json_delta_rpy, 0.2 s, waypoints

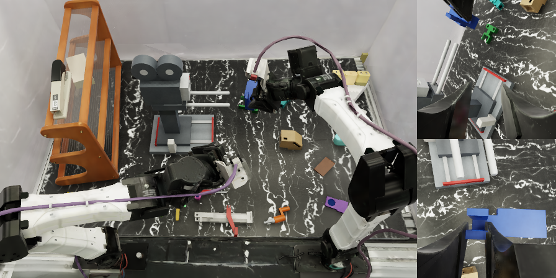R 388 -93 211, 30 80 -52, 95 -22 21, 20. L 212 2 233, 74 -61 -28, -59 -39 -70, 34. Camera -172 -4 921, 52 4 -85, 2 -100 -4

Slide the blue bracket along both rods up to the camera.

{"right": {"position": {"x": -31.7, "y": 11.8, "z": 10.0}, "rotation": {"roll": 2.6, "pitch": 7.4, "yaw": 11.1}, "grip": 0.00}, "left": {"position": {"x": 0.0, "y": -0.1, "z": -0.4}}}
